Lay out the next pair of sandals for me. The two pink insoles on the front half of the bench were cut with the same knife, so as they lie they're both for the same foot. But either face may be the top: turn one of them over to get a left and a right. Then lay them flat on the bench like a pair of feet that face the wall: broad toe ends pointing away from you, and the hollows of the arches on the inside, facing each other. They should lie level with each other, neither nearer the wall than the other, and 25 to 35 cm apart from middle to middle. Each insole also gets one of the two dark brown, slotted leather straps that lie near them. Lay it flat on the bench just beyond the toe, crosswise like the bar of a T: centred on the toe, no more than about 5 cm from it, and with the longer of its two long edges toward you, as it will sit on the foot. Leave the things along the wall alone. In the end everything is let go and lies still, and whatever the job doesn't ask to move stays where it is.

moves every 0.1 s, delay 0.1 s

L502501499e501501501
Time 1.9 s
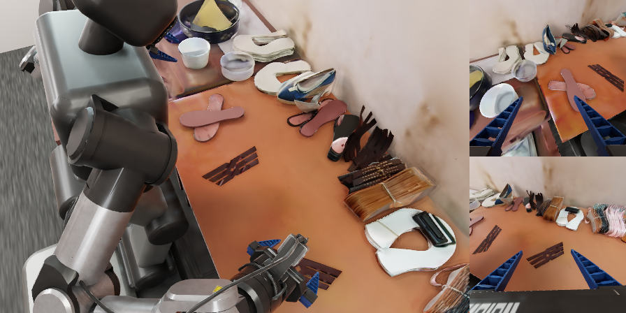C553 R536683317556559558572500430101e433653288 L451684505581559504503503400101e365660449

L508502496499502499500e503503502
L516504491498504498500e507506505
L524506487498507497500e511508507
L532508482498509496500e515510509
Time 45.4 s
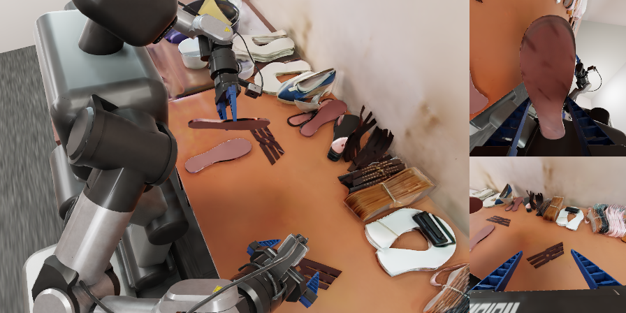C553 R536683317556559558572500430101e433653288 L502681418519530407543412480068e431636497

L534464505478482522490e501505497
L532467508479484519490e501505498
L527473511481487518490e501504498
L523478511484490515490e501504498
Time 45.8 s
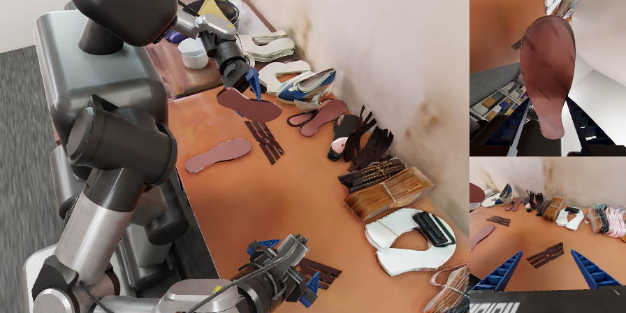C553 R536683317556559558572500430101e433653288 L515667421535509407569430518068e432638496

L519483510487492511490e501504498
L514487508490495508490e501503498
L508494505494497505490e501502499
L504498502498498502490e500501499
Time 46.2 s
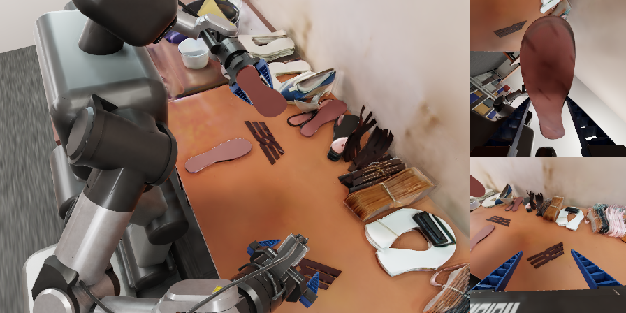C553 R536683317556559558572500430101e433653288 L521661424541501409575442533068e432639496

hold
hold
hold
hold
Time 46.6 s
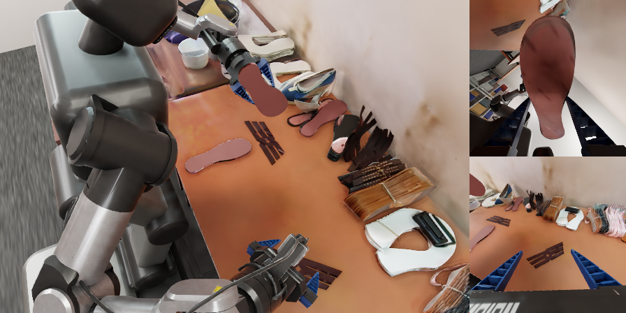C553 R536683317556559558572500430101e435654289 L521661424542501409575443534068e432639496

R502500506501498499500e503502500
R506499525504492497500e511507501
R511496550509485494500e523514502
R513491572512478491500e535519505
R511485588515472487500e545521508
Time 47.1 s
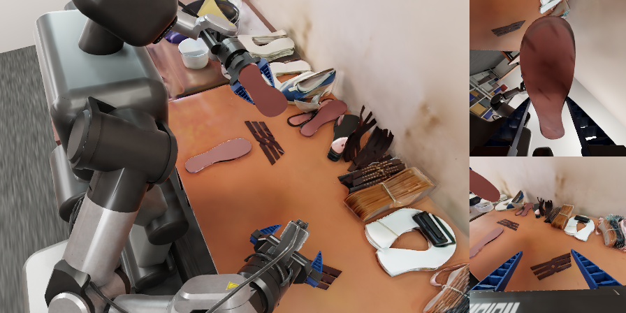C553 R539682335548548574584500446101e443658290 L522661424542501409575443534068e432639496

R505477600516468484500e553520511
R497470603517467483500e558517515
R488464601517466482500e562513518
R480463593515467481500e563507521
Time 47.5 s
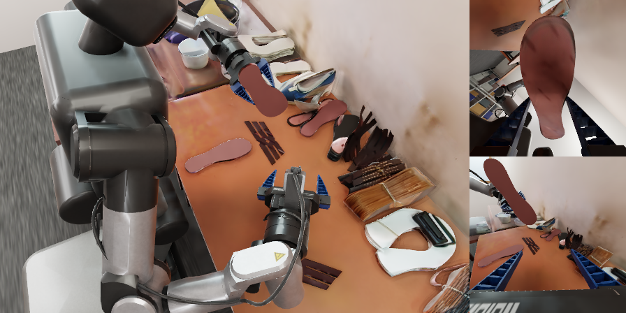C553 R538670377514519597598483489101e464664295 L522661424542501409575443534068e432639496

R473463583514469481500e561501523
R470466571513471482500e557496524
R470473558511475483500e552491523
R472479545508479485500e543488520
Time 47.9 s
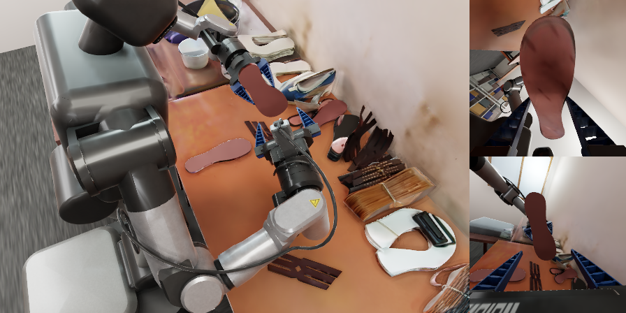C553 R526656406475501597587455523101e486664304 L522661424542501409575443534068e432639496

R477485533506484488500e535488517
R484489523504489491500e525489513
R491495513502493495500e515493508
R497498505501497498500e507497504
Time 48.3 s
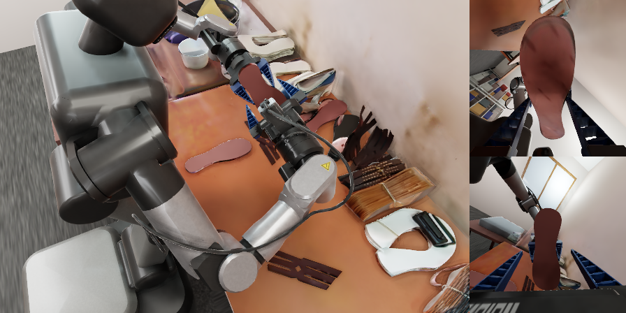C553 R519651417459499591575443533101e497661309 L522661424542501409575443534068e432639496

hold
hold
hold
hold
R498501503499500500488
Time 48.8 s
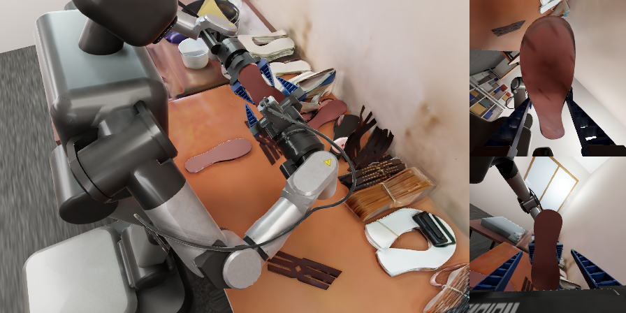C553 R519651417458499591574442534101e499660310 L522661424542501409575443534068e432639496

R497502505499500500488
R497502505500499500494
R498501504
R498501504500500500491
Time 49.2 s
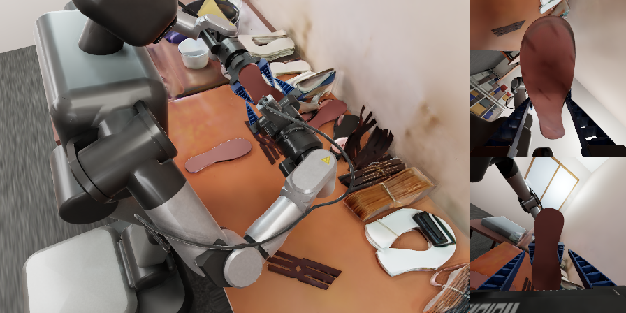C553 R518652418457500591574443535090e499660310 L522661424542501409575443534068e432639496

R497501505500500500491
R497500505501500501495
R497499505e503497499
R498500504e503496498
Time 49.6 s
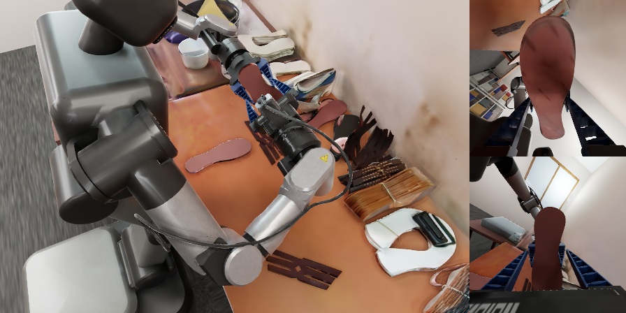C553 R517652420458498591575443534081e499661311 L522661424542501409575443534068e432639496

R498501503
R498500504
R498500504
R497500504
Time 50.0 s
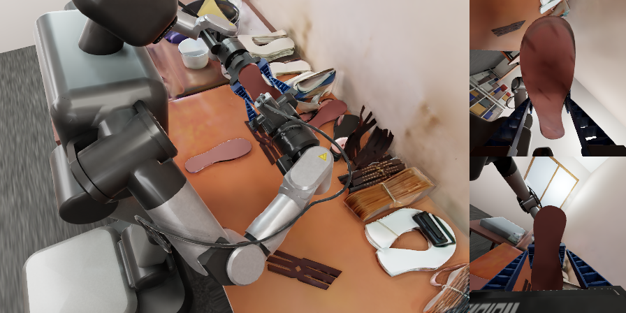C553 R516653421458499591575443534081e500660311 L522661424542501409575443534068e432639496

R498499503
R498499504
R498499504
R497499504
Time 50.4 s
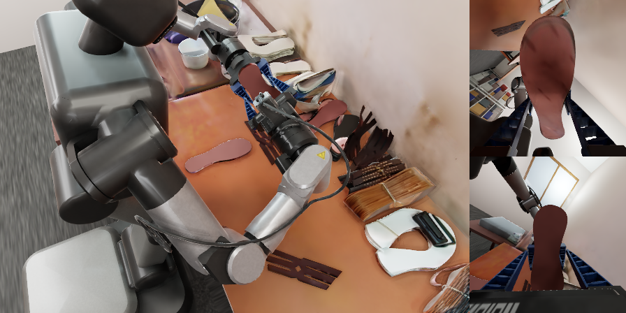C553 R516653422458499591575443534081e500660311 L522661424542501409575443534068e432639496

R497499504
R498499503
R499499502500499500460
R500499501500499500460
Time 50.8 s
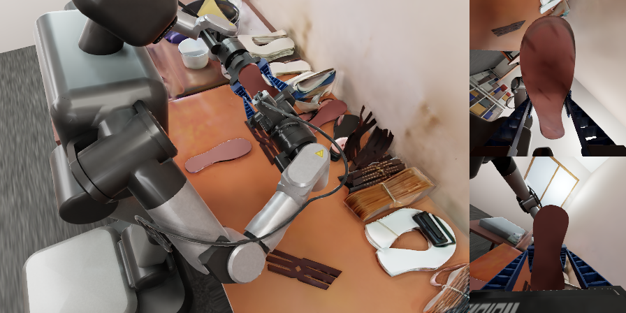C553 R515653423457499590574443535066e500660312 L522661424542501409575443534068e432639496

R500500501500500500467
R499500501500500500478
R499500501500500500479
R499500501500500500479
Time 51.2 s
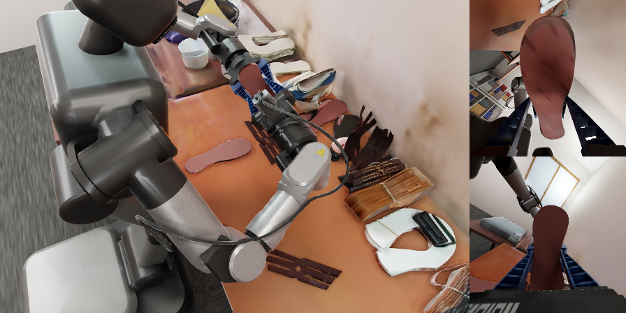C553 R515653423457499590574443535055e500660312 L521661424542501409575443534068e432639496

R499500500
R499499500
R500499500
hold
L500500500500500499534
L500500500500500499534
L500500500499500500525
L500500500500500501506
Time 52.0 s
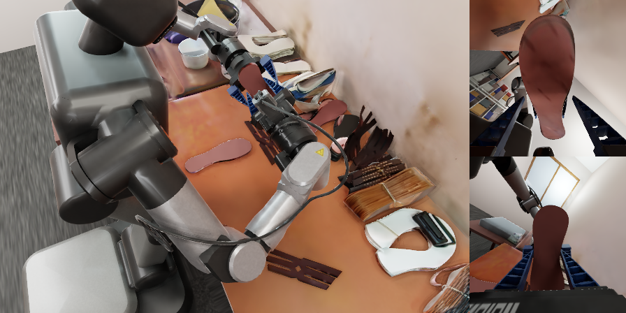C553 R515653423457499590574443535055e500660312 L521661424542500409574442534100e432639496

hold
hold
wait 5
L499500501500500498500e500502499
L497499504502500494500e495503500
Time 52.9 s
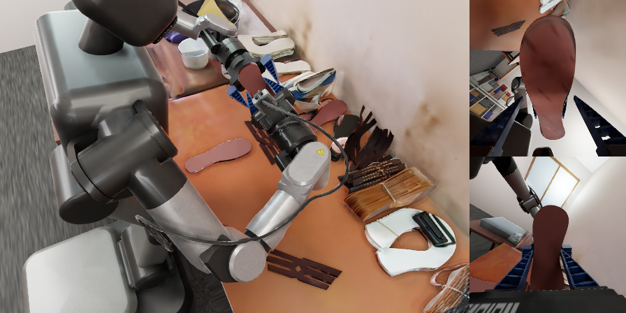C553 R515653423457499590574443535055e500660312 L521661424542501409574442534100e431639496

L494498508506499489500e489504501
L490496512509498483500e482504503
L487496516512497478500e477504503
L484498520516497475500e472503503
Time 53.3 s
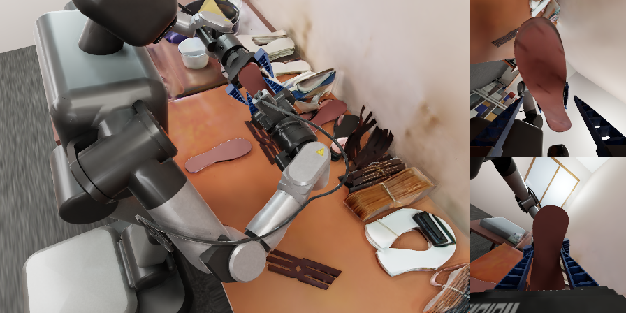C553 R515653423457499590574443535055e500660312 L518660429544502410557422526100e425640497

L482499525520497473500e469502503
L481500529524497471500e466500502
L481503533528497470500e463498501
L480506536532497470500e462496500
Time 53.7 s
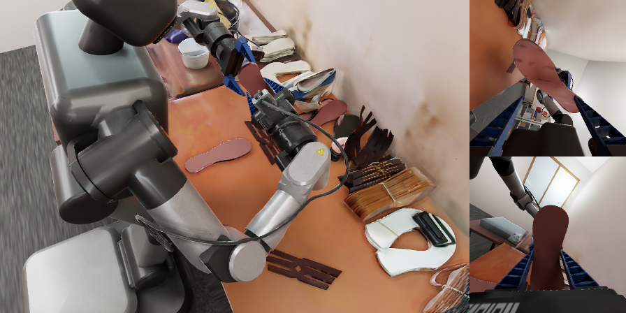C553 R515653423457499590574443535055e500660312 L510660440551513415517402494100e412640498

L478508539536498471500e461492499
L478509541538500473500e463489498
L478509543540502476500e466487498
L478509544541504479500e468485497
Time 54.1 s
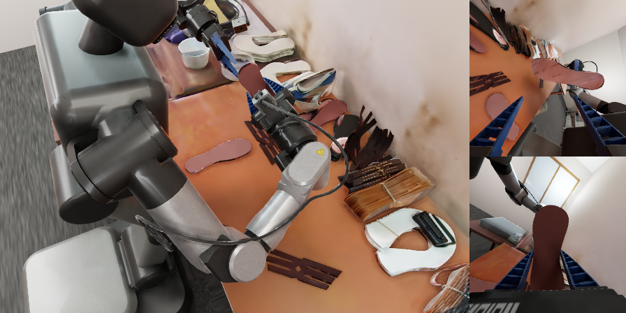C553 R515653423457499590574443535055e500660312 L502664457561535429477422442100e397636497

L479507543540505482500e472484496
L481505541538506486500e475484496
L482503537535507489500e479484496
L484501533531507492500e483485497
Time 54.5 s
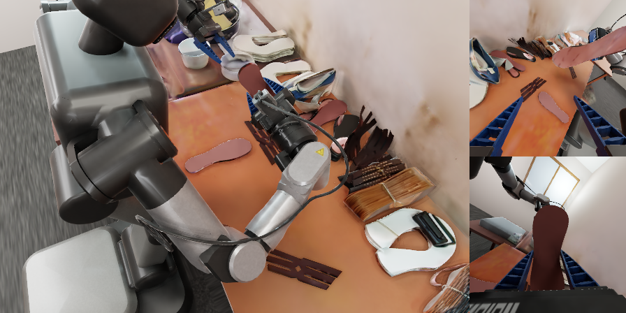C553 R515653423457499590574443535055e500660312 L494666474566556449457473414100e387630496

L487500527525506495500e487488497
L490499519518505496500e491491498
L494500511510503498500e494494498
L497501505504501500500e498498499
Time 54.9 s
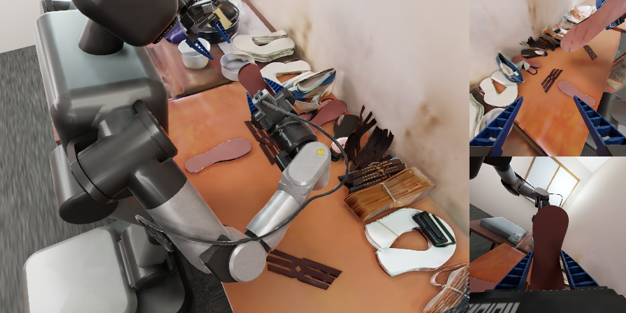C553 R515653423457499590574443535055e500660312 L490666483566564461450499413100e382626495

hold
hold
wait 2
R497504501499499499490e500500500
R490513503496497497490e502498500
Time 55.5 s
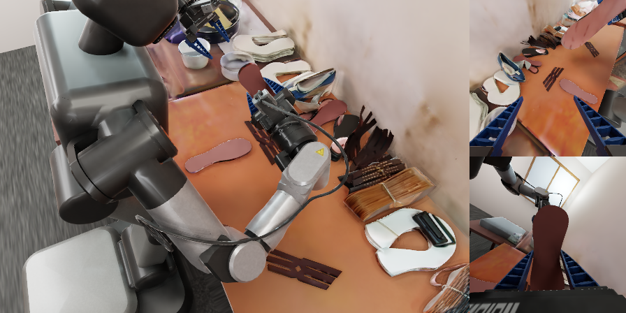C553 R515653423457500590574443535055e501660312 L490666483566565461450500414100e382626495

R480527504491494493490e505496499
R471539503487492489490e507493498
R466549499484489487490e509491498
R465558492481487484490e511489499
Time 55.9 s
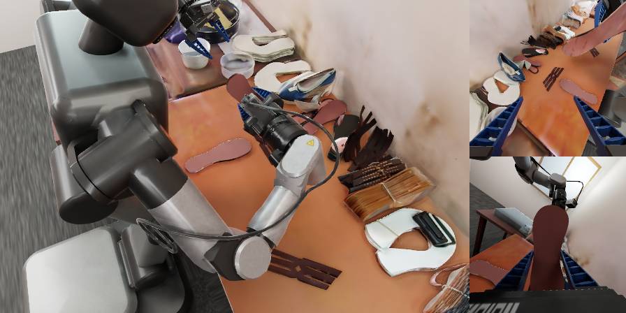C553 R506669424449522583561441553055e503657312 L490666483566564461450500414100e382626495

R465565483479486481490e512487498
R469568474479485479490e512485497
R476570465479484477490e513484497
R485568456479483476490e513483497
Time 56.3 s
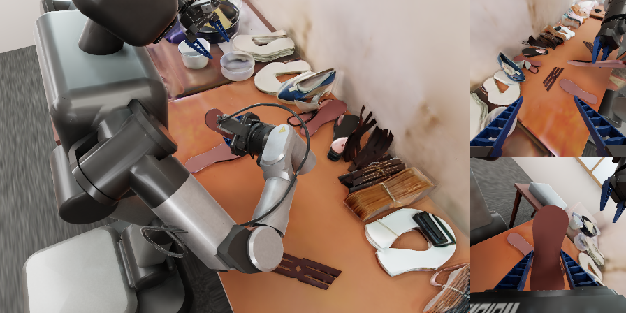C553 R495698414448562559529448580055e508652310 L490666483566564461450500414100e382626495

R493562449480483476490e512482497
R501555445481484476490e511482495
R507547443483484477490e510482495
R511539444485484479490e509482495
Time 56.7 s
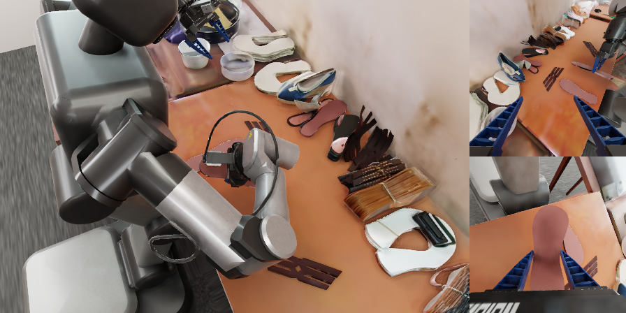C553 R496722392466590527492469595054e512644308 L490666483566565461450500414100e382626495

R514531447487486480490e507483495
R516522452489487482490e506484495
R514515459491488485490e505486495
R513510466492490488490e504488496
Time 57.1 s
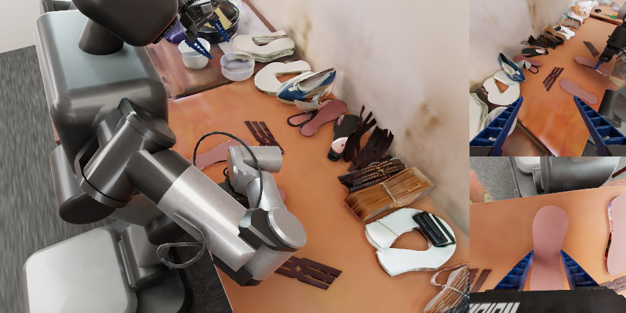C553 R503732372490599507469490594054e515638306 L490666483566565461450500414100e382626495

R509507473494492491490e503490497
R507504481496494493490e502492497
R503502489498496496490e501495497
R500501495e500498498
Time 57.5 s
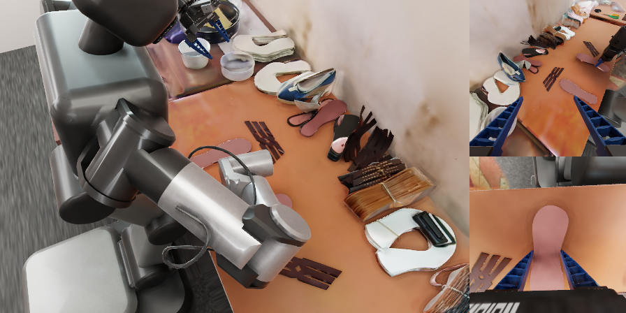C553 R507734364500600500460500592054e516634305 L490666483566565461450500414100e382626495

R498500498
R497500500
R498501501
R498501500
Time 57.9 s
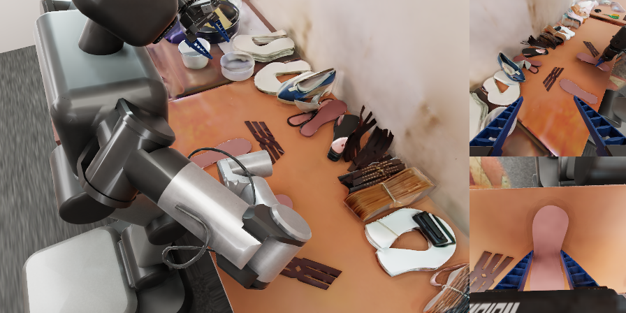C553 R507734363501600500460500591054e515634305 L490666483566565461450500414100e382626495

R498501500
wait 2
R499504501
R499508501
R499512499
R499513498
R499510498
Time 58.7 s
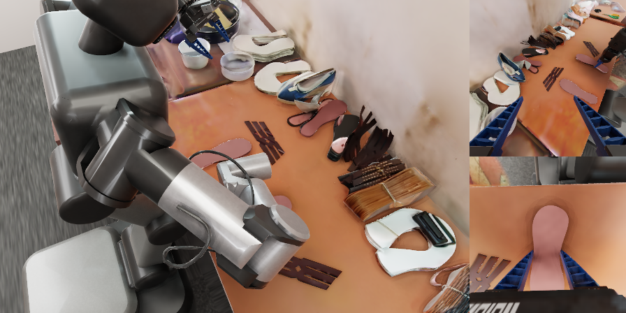C553 R507738363501600500460500591054e515636305 L490666483566565461450500414100e382626495

R499506499
R500505500
R500504499500500500519
R500502499500500500519
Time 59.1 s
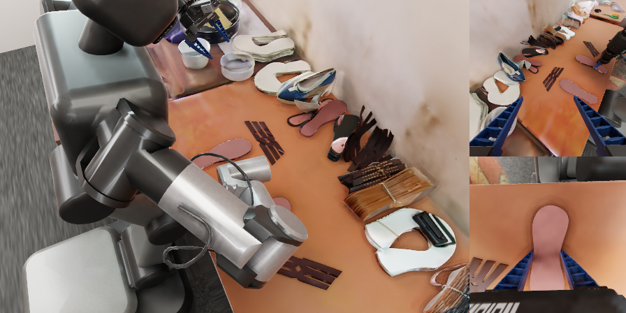C553 R507740363501600500460500591058e515637306 L490666483566565461450500414100e382626495

R499501499500500500514
hold
hold
hold
